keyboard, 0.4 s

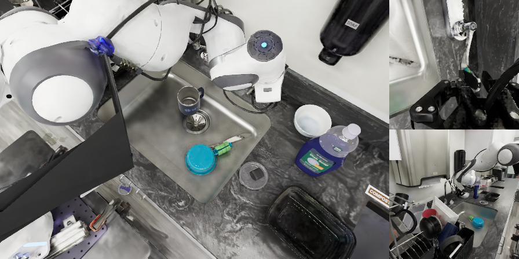R 251 689 503, 32 89 33, 69 -46 56, 38. Camera 773, 0 89 45, 100 1 0

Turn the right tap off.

-
